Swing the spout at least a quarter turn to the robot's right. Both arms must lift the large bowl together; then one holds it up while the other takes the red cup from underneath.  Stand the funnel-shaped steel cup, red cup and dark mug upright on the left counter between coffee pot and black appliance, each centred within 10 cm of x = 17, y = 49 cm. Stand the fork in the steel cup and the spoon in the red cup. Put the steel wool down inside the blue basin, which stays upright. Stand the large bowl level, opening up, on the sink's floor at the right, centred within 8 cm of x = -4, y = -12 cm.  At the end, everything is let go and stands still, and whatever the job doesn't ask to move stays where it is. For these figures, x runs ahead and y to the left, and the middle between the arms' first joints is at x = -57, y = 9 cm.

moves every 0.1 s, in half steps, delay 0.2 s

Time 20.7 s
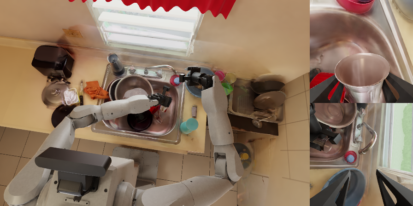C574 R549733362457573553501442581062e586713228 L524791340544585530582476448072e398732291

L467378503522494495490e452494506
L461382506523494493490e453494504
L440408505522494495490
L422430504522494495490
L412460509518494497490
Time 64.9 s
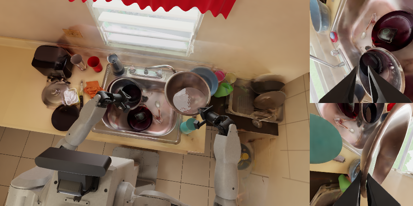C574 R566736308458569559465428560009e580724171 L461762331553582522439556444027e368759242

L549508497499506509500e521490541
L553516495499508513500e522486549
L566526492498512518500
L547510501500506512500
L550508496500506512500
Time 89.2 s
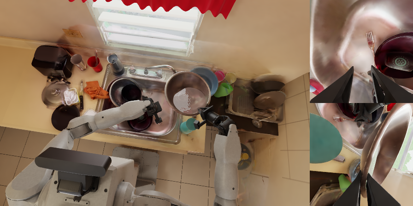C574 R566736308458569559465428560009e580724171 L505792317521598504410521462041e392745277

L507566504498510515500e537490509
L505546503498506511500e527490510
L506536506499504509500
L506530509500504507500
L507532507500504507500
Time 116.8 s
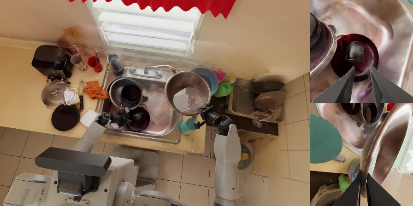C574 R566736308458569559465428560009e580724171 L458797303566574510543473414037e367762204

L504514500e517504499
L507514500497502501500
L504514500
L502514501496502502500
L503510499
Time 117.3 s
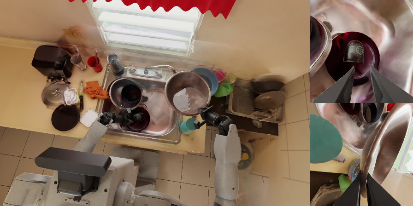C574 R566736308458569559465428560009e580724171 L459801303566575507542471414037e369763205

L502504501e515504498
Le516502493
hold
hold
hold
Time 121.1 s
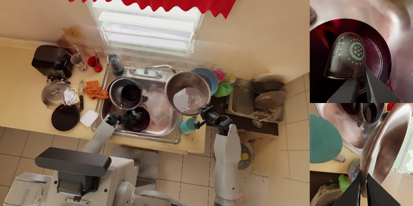C574 R566736308458569559465428560009e580724171 L465815301563577504540471413013e381765203

L508382503
L509388501501502494490
L504418505
L507440504e587502474
L518460490498500492490e557500481
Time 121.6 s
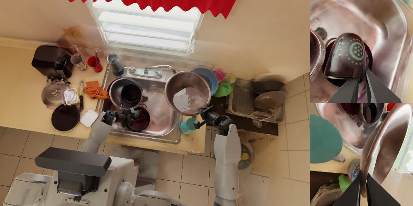C574 R566736308458569559465428560009e580724171 L464792302563578503539472412013e382765204

L518480490497500493490
L508492495
L501494498
L503492499
L503492499
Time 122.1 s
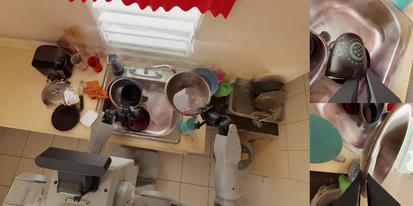C574 R566736308458569559465428560009e580724171 L465787301564577503540471413013e392765200

L503492499
L502494501
L502496501
hold
hold
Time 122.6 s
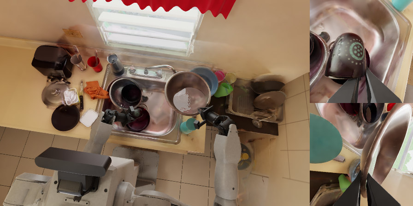C574 R566736308458569559465428560009e580724171 L466787301565576503539470413013e392765201

hold
L497490501503504502490
L494482501504506505490
L487462506510512511490e491502525
L488446509514516516490
L485428512517522518490
L477422519520526522490
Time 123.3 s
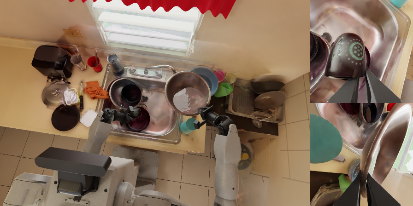C574 R566736308458569559465428560009e580724171 L464782301561579502535475410013e389765204

L458432533523526524490
L448442543525524525490
L439462549520524524490
L434474553520524524490
L446484542515518518490e414466578
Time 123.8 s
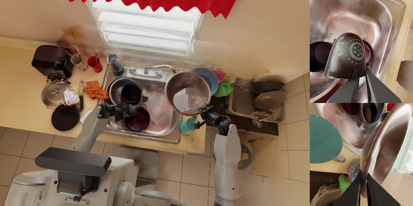C574 R566736308458569559465428560009e580724171 L457766305548588502516494401013e376764223

L440486548516516519490e421462571
L439486549518518520490
L453490539513516517490
L449488541513514517490e442460551
L443486547515518518490
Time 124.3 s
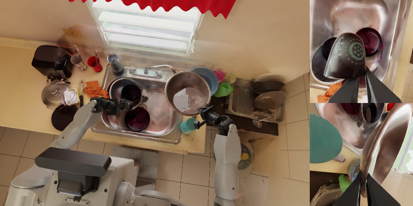C574 R566736308458569559465428560009e580724171 L445762314534594506497508400013e357756241

L450488539514516516490
L444486548516512517490e440452543
L444486548516516519490e430440548
L447486540513516517490e434440546
L436480557517512518490
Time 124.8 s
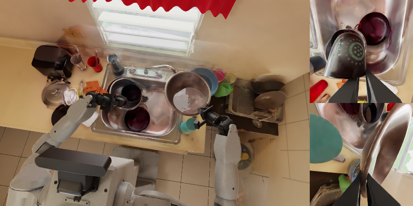C574 R566736308458569559465428560009e580724171 L435759322524596511480516403013e345747251

L436482554519516519490
L454488537512516515490e446442530
L454488537512514515490e440430533
L436480550516516519490
L440476555520512517490
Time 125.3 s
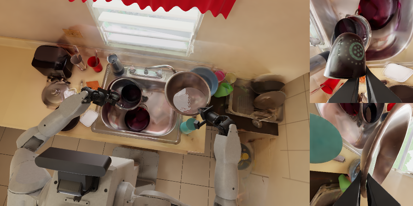C574 R566736308458569559465428560009e580724171 L424756330514597518462522410013e332735259

L446480549517514515490e456442518
L445486544516518517490e453436516
L446482542513514517490
L438474555518512516490
L443480554517518518490
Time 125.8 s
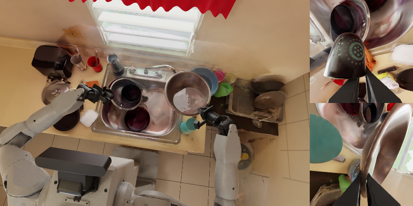C574 R566736308458569559465428560009e580724171 L412753338505596527445525420013e321721264

L454490537514514516490e470456503
L447492545516514517490e468454502
L439490556517518518490
L451490549515514514490
L449500548514512516490
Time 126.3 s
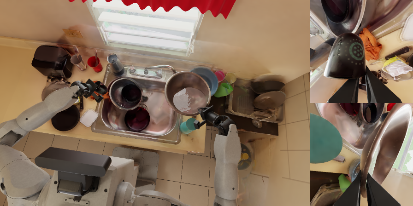C574 R566736308458569559465428560009e580724171 L401750348498592538430526434013e315712264

L450510551517518518490
L458508545514514516490
L448510546512512515490
L446510556516518517490
L454508547514514516490
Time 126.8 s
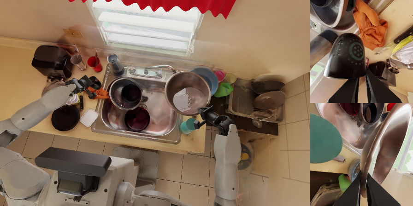C574 R566736308458569559465428560009e580724171 L391751359493587549418523448013e311707263

L447510545513512517490
L450510554517518518490
L456508545515516514490
L447510547514512516490
L446510553515518518490
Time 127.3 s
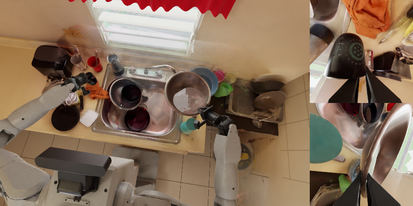C574 R566736308458569559465428560009e580724171 L381754370492579560408517465013e308705261

L456510545512514515490
L457522544512510512490
L460530550513510513490
L467528543508508510490
L475536534504504505490
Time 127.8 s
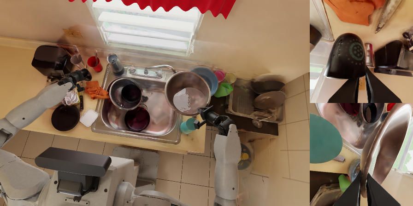C574 R566736308458569559465428560009e580724171 L372758380492572569403509479013e307703260

L488536530505504503490
L491536530505502503490
L492530521
L492522516
L495516516
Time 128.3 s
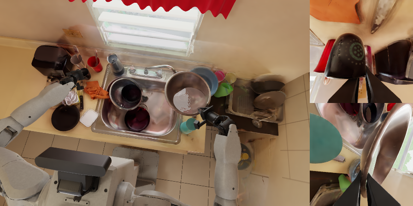C574 R566736308458569559465428560009e580724171 L367768387491570571402505483013e310706262

L495518511
L496518510
L496516510
L496512510
L496512507
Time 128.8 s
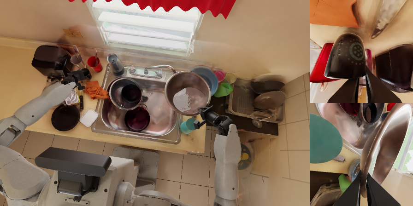C574 R566736308458569559465428560009e580724171 L367772389491570571402505483013e311708263

L495514504
L494512501502500501514
L496510500502500501512
L496508500502500501511e503510495
L496508500
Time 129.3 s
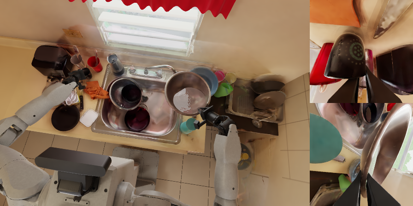C574 R566736308458569559465428560009e580724171 L367773390492569572402506483017e312709263

L497512498
L496510500
L496504500
L497504498
hold
